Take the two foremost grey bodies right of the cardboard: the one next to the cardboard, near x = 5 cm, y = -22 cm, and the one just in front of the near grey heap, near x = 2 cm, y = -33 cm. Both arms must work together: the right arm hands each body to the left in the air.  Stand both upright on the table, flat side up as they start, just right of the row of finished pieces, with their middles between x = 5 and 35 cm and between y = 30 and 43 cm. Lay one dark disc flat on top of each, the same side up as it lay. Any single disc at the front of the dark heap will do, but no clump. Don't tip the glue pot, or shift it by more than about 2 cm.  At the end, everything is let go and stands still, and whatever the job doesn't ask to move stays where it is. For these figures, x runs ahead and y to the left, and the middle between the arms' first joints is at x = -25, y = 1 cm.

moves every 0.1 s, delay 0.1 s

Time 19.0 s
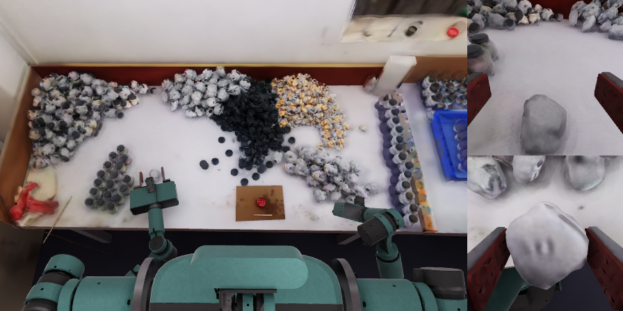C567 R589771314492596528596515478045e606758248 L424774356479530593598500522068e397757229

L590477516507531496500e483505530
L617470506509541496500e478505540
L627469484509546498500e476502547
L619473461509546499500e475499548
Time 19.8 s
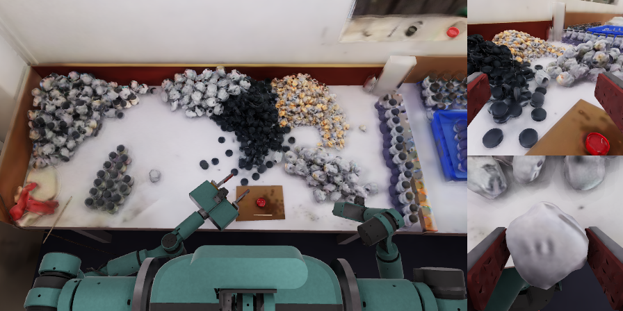C567 R589771314492596528596515478045e606758248 L503757336575512565566499425068e383757257

L502500498
hold
hold
hold
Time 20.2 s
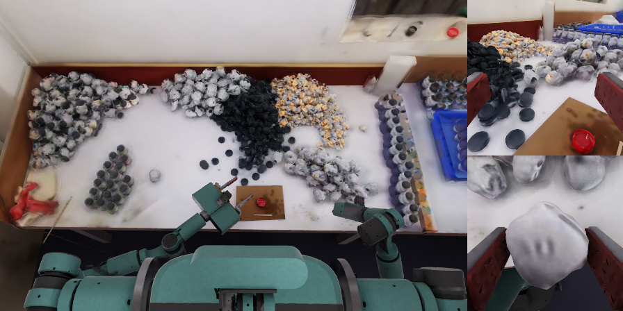C567 R589771314492596528596515478045e606757249 L505757334577512562563500422068e383757259

R492499505501497501490e499500505
R470498518502490502490e495499519
R442496531503481504490e491497538
R421492538503473505490e487492553
R409489537503469503490e483485564
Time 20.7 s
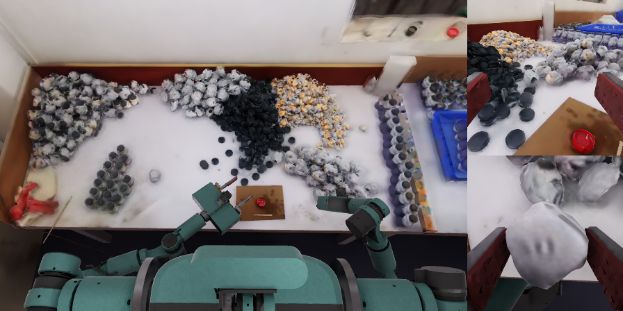C567 R571769324481594528598520499045e603756260 L505757334577512562563500422068e383757259

R405486532503469501490e481477569
R411486524501470499490e480469569
R424488517500473497490e480464563
R440490513500478496490e482462554
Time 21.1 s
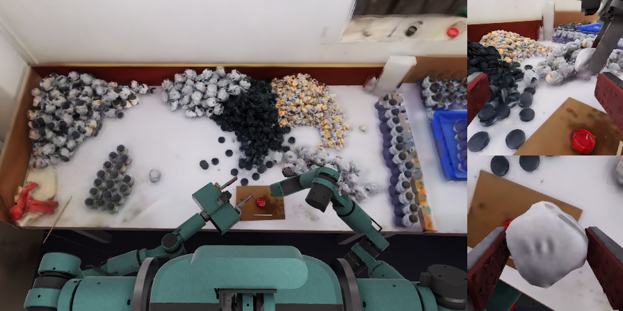C567 R532765337469593518588521543045e596746287 L505757334577512562563500422068e383757259

R456492510500484495490e485463543
R471494508500489496490e488470531
R485497505500494497490e493482517
R495499502e497493506
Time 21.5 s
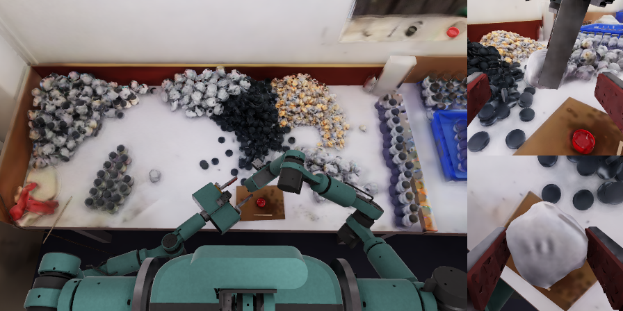C567 R515762341471595511577516561045e590733304 L505757334577512562563500422068e383757259

hold
hold
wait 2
L506503506e507501504
L521509519e522503517
